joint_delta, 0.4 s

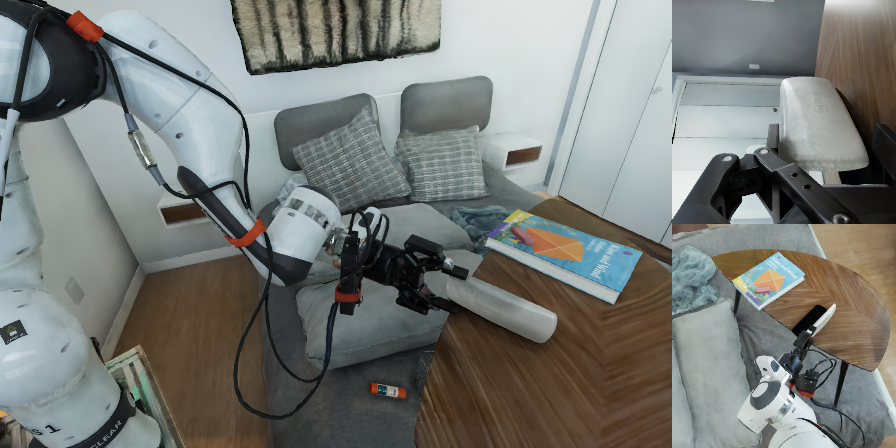R joints 14 14 -27 -134 -108 113 59, 529 -334 28, 26 -96 -6, -5 5 -100, 71. Camera 137 -508 404, 55 66 -51, 74 -67 -6

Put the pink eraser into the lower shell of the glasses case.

R540429526458569451467499
